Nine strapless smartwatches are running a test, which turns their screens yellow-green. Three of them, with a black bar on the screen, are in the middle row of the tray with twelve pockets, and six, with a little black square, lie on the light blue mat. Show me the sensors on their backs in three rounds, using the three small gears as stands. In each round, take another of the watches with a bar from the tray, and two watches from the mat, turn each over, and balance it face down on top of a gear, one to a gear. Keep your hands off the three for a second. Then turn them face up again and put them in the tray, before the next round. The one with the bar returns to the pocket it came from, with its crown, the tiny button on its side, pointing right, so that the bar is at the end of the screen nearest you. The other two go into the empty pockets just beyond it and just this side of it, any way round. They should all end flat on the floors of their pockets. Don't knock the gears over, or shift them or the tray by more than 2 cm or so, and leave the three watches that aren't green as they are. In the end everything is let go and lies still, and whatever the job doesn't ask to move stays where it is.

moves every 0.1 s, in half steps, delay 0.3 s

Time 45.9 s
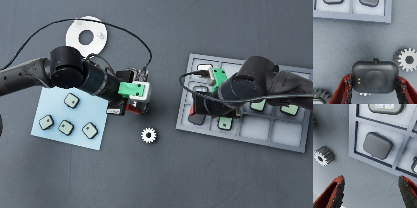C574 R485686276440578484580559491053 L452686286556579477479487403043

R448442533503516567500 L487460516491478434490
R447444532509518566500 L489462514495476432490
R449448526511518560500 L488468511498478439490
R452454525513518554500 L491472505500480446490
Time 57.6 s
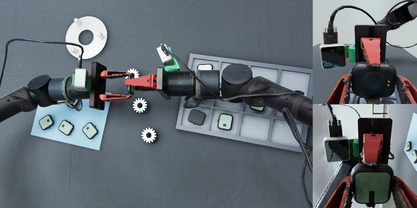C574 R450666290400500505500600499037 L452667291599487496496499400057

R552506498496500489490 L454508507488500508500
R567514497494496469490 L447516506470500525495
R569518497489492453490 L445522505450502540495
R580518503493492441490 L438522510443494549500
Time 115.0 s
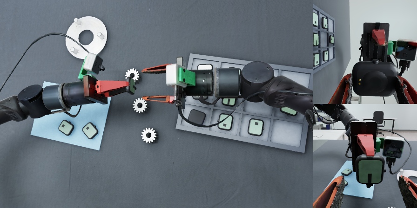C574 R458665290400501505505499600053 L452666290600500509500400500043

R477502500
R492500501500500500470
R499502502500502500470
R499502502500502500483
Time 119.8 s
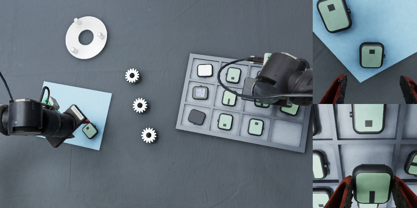C574 R527703283501600501597499477037 L407696269501600500575500566055

R494516501 L505566494497502500500
R496506502500498503514 L503564490
R496504502500498503509 L505552491
R497496500500500503505 L504530495
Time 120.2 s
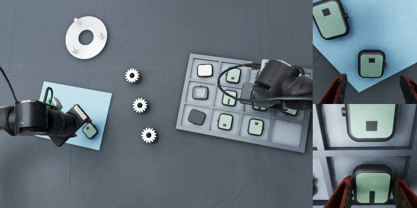C574 R526709283501600500597499477037 L406704270499600501575500566055

R498490499 L503516497
R497472497500498503500 L504506498500502497469
R493454499499496504500 L503502500500502497469
R479446504502482517513 L500500500500500500482
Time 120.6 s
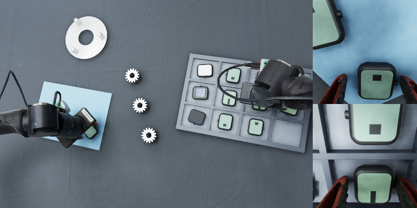C574 R526710283500600500598500478046 L407711269499600499575501566055

R463448504505468529513 L500500500500500500488
R445450505511458544507 L500492500500500500488
R433448507516450557500 L500482500500500500488
R430446508522448559500 L504464501499504494490
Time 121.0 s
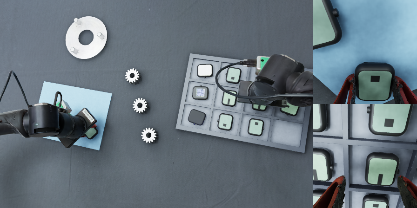C574 R521701283489599500599511491058 L407712269500600499576501565036

R431446509526452557500 L508448506498508490490
R432448512533456557500 L522442520494520472490
R432448512538458558500 L540440530489530456490
R431450509542464557500 L549436542488532442490
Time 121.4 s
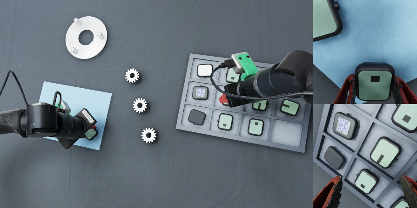C574 R505691284449586501581547535058 L409707268503600497577500563036

R431454509543468555500 L555434547490532433490
R427454508547472556500 L558434549495526427490
R423454510549476557500 L562436547499520425490
R421456506552480557500 L563438546506512425490
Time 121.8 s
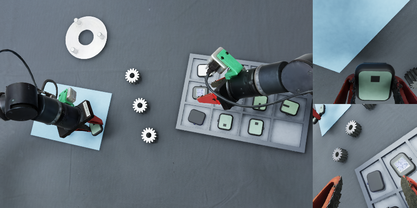C574 R490679286418557504541555573058 L421695272540590481586470540036

R421456509552486557500 L566440543512504425490
R425462507548494552500 L569444535519498425490
R428464504542496547500 L569446535523494426490
R436478500532498536500 L563454527525490433490
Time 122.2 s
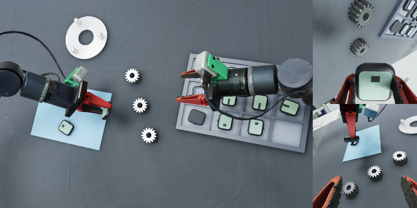C574 R476668289402518505510527596058 L435680281580556478560424525036

R440488501524500527500 L558460523525488440490
R452500500513500516500 L546472513518490458490
R463504498504500508500 L535482510513492472490
R480504499 L522488505508496483490
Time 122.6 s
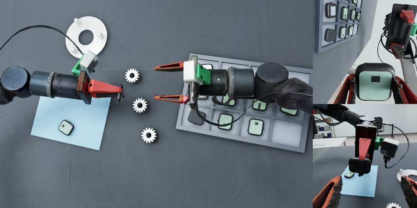C574 R464663290401490505505501600058 L447669288599514490515401506036

R489504501 L510494503502498491490
R496502502 L504496501
hold
hold
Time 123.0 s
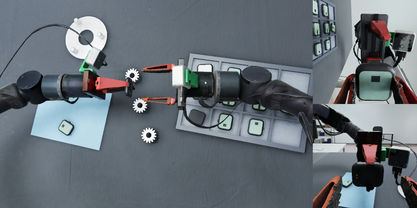C574 R459663290401487504505499600058 L452666290600501495501400500036

hold
hold
hold
hold
hold
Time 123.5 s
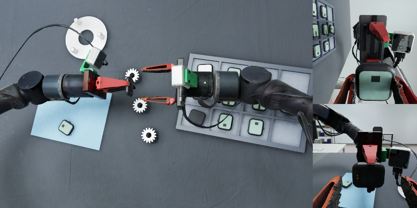C574 R459663290401486505505499600058 L452666291600501495501400500036

hold
R484506500
R472514500499498502500
R457514499
R452512500
R464504500
R479500501
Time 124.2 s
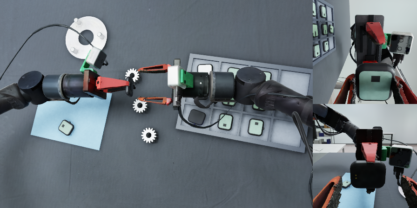C574 R455665290401486504504500600058 L452666291600500495500400501036

R493500502499500502472
R497500503499500502472
R499502502500500500484
R499500502500500500487
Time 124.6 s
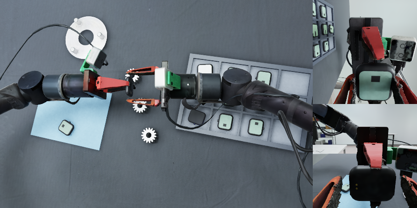C574 R450666290401485504504501600046 L452666291600500495500400500036

R500500500500500500487 L500500500500500500518
R502500501500500500487 L500500500500500500518
R510500500 L490500500500500500512
R520500501 L480502502
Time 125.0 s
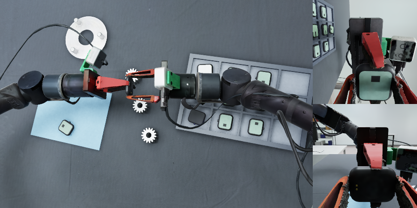C574 R449666290401485504504501600043 L452666291600500495500400501041

R531504499499498494490 L463504501495502506500
R540506498496496489490 L448508502492502514500
R528512497492486468490 L428520497477504535500
R511514496489476453490 L420526487463508552500
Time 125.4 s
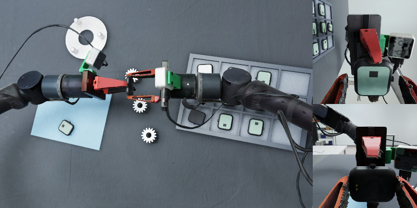C574 R451666289401486503503502600043 L450666289600501493501400503053

R497508500495470442490 L409526486463506565500
R490512497497468436490 L403528487462502572500
R481512495504470434490 L402526485470496576500
R480512497508472435490 L404528485477490577500
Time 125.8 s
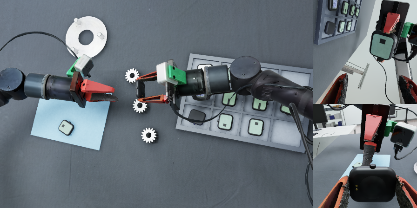C574 R455672288402517489491515599043 L436673285593531483535411529053

R481512495516480436490 L405526481484482574500
R479514494521486435490 L405528481491476575500
R480514489524494435490 L407528479500466574500
R479514491527502434490 L409528479507460572500
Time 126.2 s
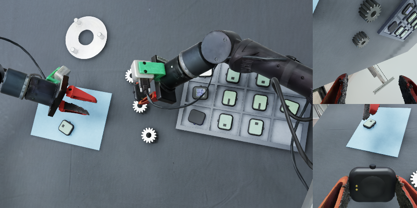C574 R453678288424560476485520597043 L418681280565572476572451550053

R480512489526504439490 L418526478511458563500
R478510490525508443490 L425526478513458557500
R479516491519508457490 L444530481510468542500
R476522491514504470490 L461536482507476529500
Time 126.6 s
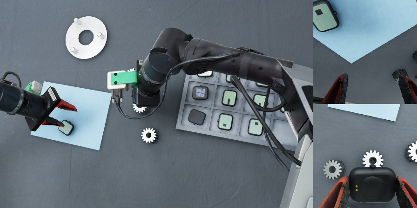C574 R452682286461591489497511599043 L399688276525596490569490571053

R487524494508504481490 L477534487505484517500
R491526492503502490490 L492530488501494508500
R497516500 L498520493
R502508504 L501512496
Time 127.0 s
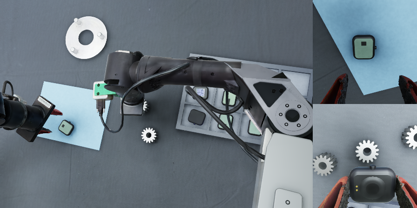C574 R449686285484599500504501600043 L390694273502600499555499583053

R503502505 L501506498
R503500505
R503500503
R503500503
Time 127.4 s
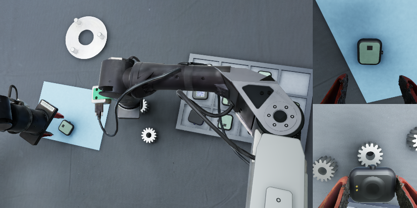C574 R448689285485599500505501600043 L390696272500600499555501584053

hold
hold
hold
R497514500 L497514500
R494528501 L496526502
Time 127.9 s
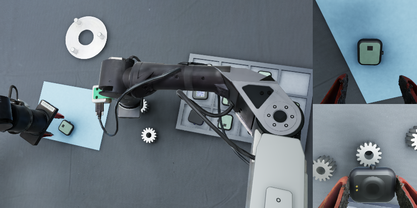C574 R448689285486599501505500600043 L390696272500600499555501584053

R488554498 L495550496
R484570497 L497566495
R484564495 L499564492
R485552493 L501552493
R491530498 L502532494
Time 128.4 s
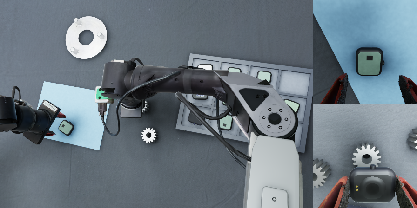C574 R448697286487599501505499600043 L388704273500600500554500584053

R494514501 L503516497
R496504502500498503516 L501506498501502498471
R496500502500498503516 L502502501501502498471
R497498503502500501512 L501500498500502500483
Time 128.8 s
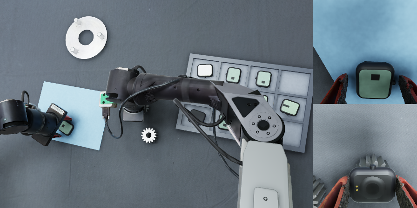C574 R446705285487599500505501600043 L388711272500600499554501584053

L501500498500500500488
R500486503 L500490500500500500488
R502476501 L500482500500500500488
R507460501498496506500 L504464501498504496490
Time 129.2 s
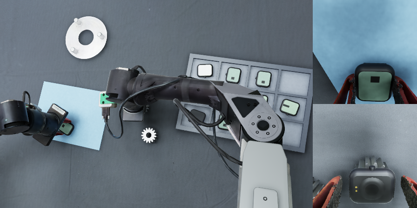C574 R446705285486599501505500600058 L388712272500600500555500584036

R512448502496494512500 L509450505498506493490
R524444509489488532500 L527444517496520476490
R531446509483482550500 L549446522492534463490
R549446516477488561500 L565444531492538450490
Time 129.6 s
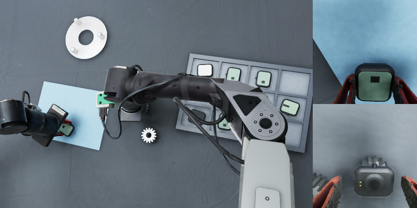C574 R446699284482598498502502600058 L390707271503600497557501582036

R555444518475494567500 L577442536492540440490
R555444524476504568500 L582442538497536436490
R554446523476512568500 L588444537501532434490
R550448517482520567500 L592444533505526433490
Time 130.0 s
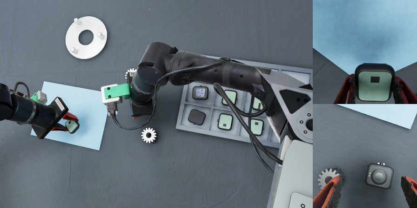C574 R448687283444579477480514597058 L403697274535592484577482562036

R547452515486526566500 L592444533510520433490
R548456513496530563500 L592448530518514433490
R546458513501534560500 L592452525524508432490
R541464507503530554500 L591454521528502433490
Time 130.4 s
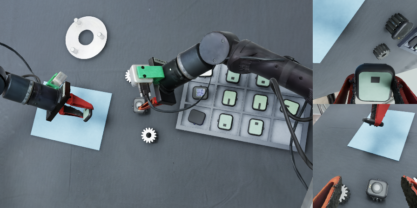C574 R455673286411538476480513597058 L421684281571567476569442542036

R533470503507526546500 L591454521531496435490
R514482501505520535500 L580460518532494444490
R501492498503514525500 L573464515531492448490
R490498497502508517500 L558474511523492462490
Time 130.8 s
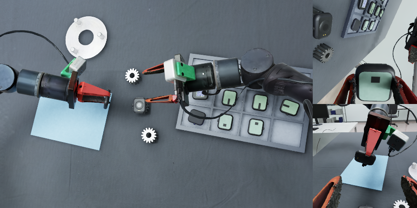C574 R461664289400500497497502600058 L439673287594530486532407520036

R485502496500504510500 L545484505514494473490
R485502496 L527490501508498483490
R490502497 L514496501502500494490
R496500499 L507498501
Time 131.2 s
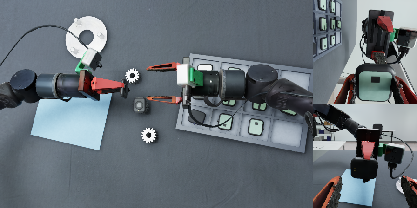C574 R461663290401488505505499600058 L450666290600503494503400501036

L503496500
hold
hold
hold
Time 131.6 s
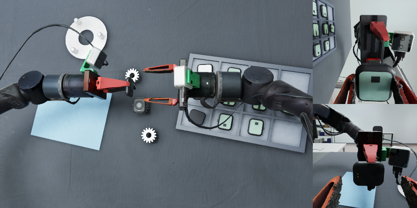C574 R460663289401487505505500600058 L452667290600501495501400500036

R483508499500500503500
R466514501499502504500
R450518498
R444514499497500503500
R460508502
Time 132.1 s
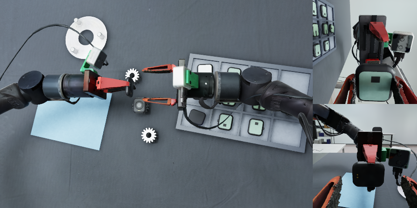C574 R458664289401485505505500600058 L452666290600501495501400500036

R478504502
R493502505500502500471
R501502506498502499471
R500502503498500499483
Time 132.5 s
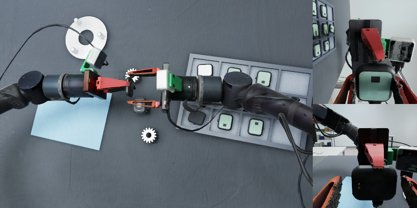C574 R449666289402483505505501600058 L452666290600501495501400500036

R500502503500500500487
R500502503500500500487 L499500502500500500518
R500502503500500497487 L499500502500500500518
R510502500 L490500502500500500513
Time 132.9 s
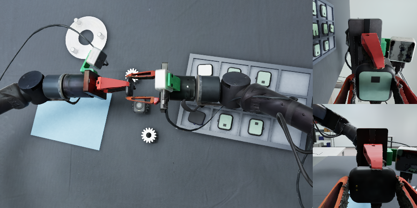C574 R449666289402483505505501600043 L452666290600501495501400501036

R521500499 L482500501
R531502497499498494490 L465498502508498496500
R539504493496496489490 L448496507517498495500
R531510481491486470490 L437490508543496491500
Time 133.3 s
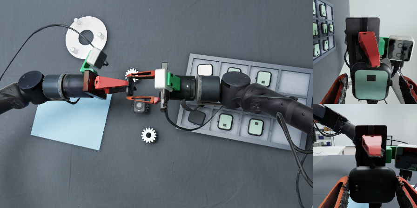C574 R450666290401484505505501600043 L451666290600500494500400501053

R518512474489476453490 L432482512570494487500
R513508472495470442490 L423476513585490483500
R508510468497468436490 L418472516595488481500
R505512465504472434490 L416470515595484481500
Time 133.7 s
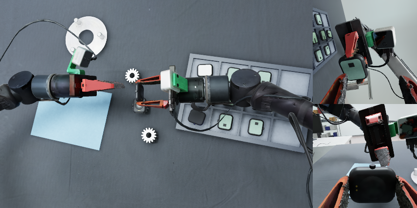C574 R455671285400505495496511599043 L442662290600494494492406468053

R502512463510474433490 L418470516593482480500
R498510458514478434490 L424474511583482482500
R495512458518484435490 L433478513574480485500
R495514458524494435490 L448484510553484488500
